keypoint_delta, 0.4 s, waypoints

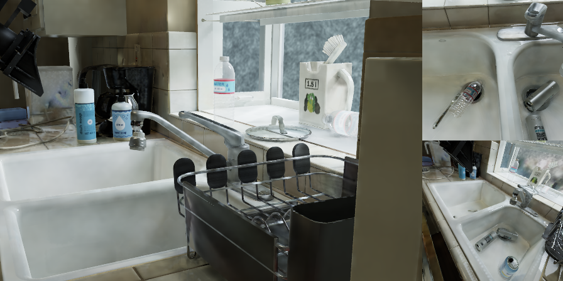R -370 93 958, 72 62 32, 40 1 -91, 64. Camera 320, 0 21 98, 100 0 0

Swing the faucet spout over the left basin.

R552533459512496482495495520
